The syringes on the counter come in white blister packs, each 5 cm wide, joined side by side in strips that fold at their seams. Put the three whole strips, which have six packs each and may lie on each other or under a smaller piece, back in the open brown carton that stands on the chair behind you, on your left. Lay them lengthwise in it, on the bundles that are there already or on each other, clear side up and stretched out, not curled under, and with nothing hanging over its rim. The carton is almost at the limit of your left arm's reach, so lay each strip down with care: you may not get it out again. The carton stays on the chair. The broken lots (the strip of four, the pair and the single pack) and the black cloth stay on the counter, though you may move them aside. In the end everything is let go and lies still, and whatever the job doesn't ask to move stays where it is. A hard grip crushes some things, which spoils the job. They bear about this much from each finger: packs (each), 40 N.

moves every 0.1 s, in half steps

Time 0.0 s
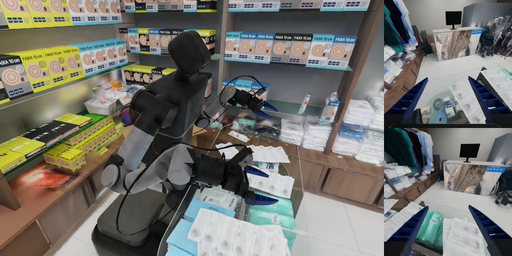C529 R565619373596527493493499400102e439626392 L618622518578527443441500419102e515646559

R491510498496490509495 L491512475506512501495
R481522496490480519495 L480522451511524502500
R475528487486480523492 L475528438513530503493e514482540
R475530487486480523495 L477528437513530503495e519478543
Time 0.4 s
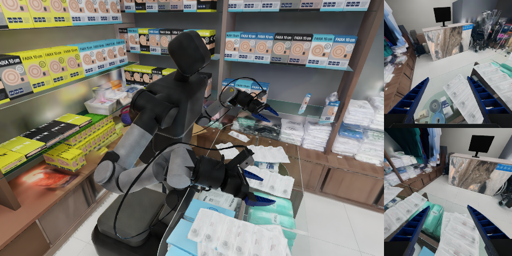C529 R561623373592538504507492401094e437619386 L614626509568532434429505430095e517644563

R475528489486480521493 L475532440515530505492
R475528489486480521495 L475530440513530505495
R478526490488480521492 L474526436513530503492
R477524488488480521495 L474528434515532503494e540474524
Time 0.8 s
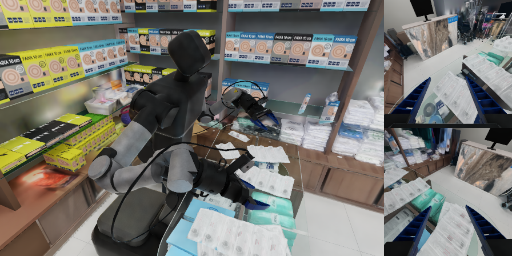C529 R556629372584552514524486404086e437611379 L609632496551541424416508447086e523641567

R479522488488478521493 L474528436515532503492e545470528
R480524490488478521495 L477530439515530503495
R478524492486478521492 L475528438513530503492
R476524493486478521494 L475526438513530501495
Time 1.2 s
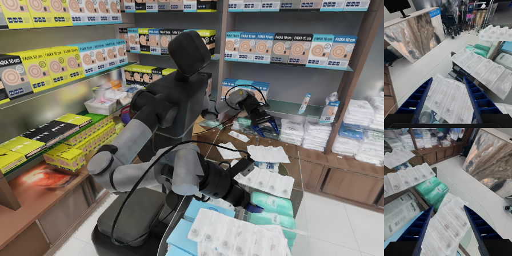C529 R552634371572566521542482411076e441603374 L604638484533550420406511467077e533636568

R478524492488478521492 L475526440513530501492e556466505
R478526492488478523495 L475526438513530503495e560460504
R478524492488478523493e523440473 L476528442515530503492
R478524492486478521495e521434475 L475526440515530503495
